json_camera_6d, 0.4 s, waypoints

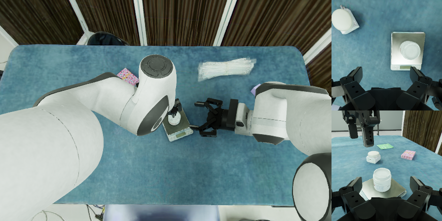R 106 18 810, -92 -13 37, 27 -90 35, 85. L -18 32 754, 0 39 92, 93 -35 14, 85. Camera 850, 0 -39 -92
{"right": {"position": [0.106, 0.018, 0.810], "rotation": [-0.292, -0.423, -0.858, 0.266, -0.897, 0.352], "gripper": 0.085}, "left": {"position": [-0.018, 0.032, 0.754], "rotation": [-0.374, -0.855, 0.358, 0.927, -0.346, 0.143], "gripper": 0.085}}

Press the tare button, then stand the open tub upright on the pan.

{"right": {"position": [0.109, 0.025, 0.807], "rotation": [-0.294, -0.439, -0.849, 0.241, -0.894, 0.379], "gripper": 0.085}, "left": {"position": [-0.018, 0.032, 0.755], "rotation": [-0.375, -0.856, 0.356, 0.927, -0.346, 0.143], "gripper": 0.085}}
